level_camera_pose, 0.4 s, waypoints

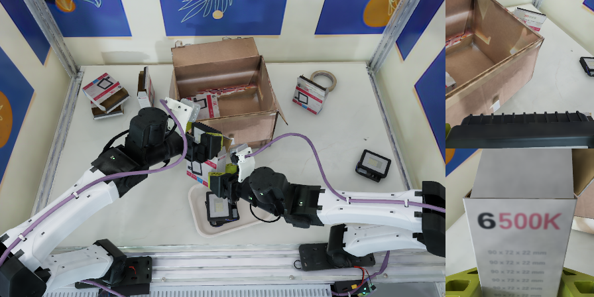R -21 739 362, -75 33 57, 66 42 63, 37. L -48 660 438, 67 42 61, 74 -28 -61, 90. Camera 942, -1 86 51, 100 1 0
R495685340425533557566542563037 L488665359567542561574472439090

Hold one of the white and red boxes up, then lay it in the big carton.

R495685340425534557566541563026 L487665359566543562575473440072
